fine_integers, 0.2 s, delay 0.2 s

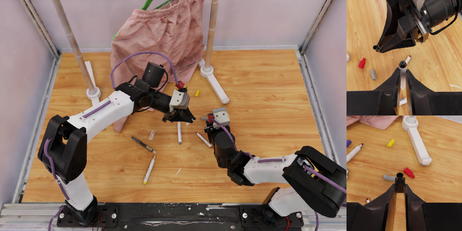R 304 -130 120, 98 13 -16, 16 -97 18, 12. L 276 -43 187, -23 -90 -36, -95 29 -13, 8. Camera -171 -9 979, 50 3 -86, 0 -100 -3
30437,-12992,12022,23338,3775,20198,1230,27634,-4296,18687,11586,-17155,9462,835

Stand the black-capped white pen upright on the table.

30308,-13751,14020,21790,655,22612,0,30412,-10086,23447,11614,-14007,11126,0
